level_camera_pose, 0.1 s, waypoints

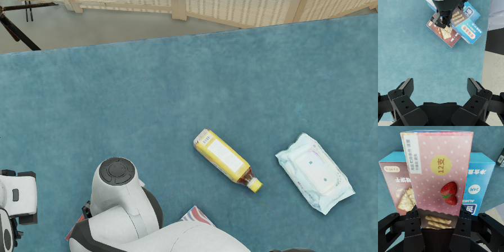R -202 1259 87, -20 93 -29, 83 0 -56, 45. L -350 1039 117, 0 100 0, 12 0 -99, 85. Camera 1341, 0 96 28, 100 0 0
R449815272480593471583500444045 L413760279500600500512500401085

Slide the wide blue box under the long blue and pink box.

R449814272480593471583500444085
